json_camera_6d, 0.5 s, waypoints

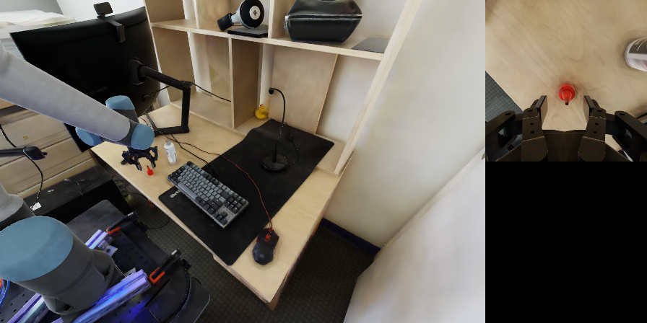R -418 19 858, 0 76 65, 96 -18 20, 45. Camera 630, 0 -75 -66
{"arm": {"position": [-0.418, 0.019, 0.858], "rotation": [-0.267, -0.626, 0.733, 0.964, -0.177, 0.200], "gripper": 0.045}}

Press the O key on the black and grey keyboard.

{"arm": {"position": [-0.417, -0.012, 0.834], "rotation": [-0.267, -0.632, 0.727, 0.964, -0.180, 0.197], "gripper": 0.005}}
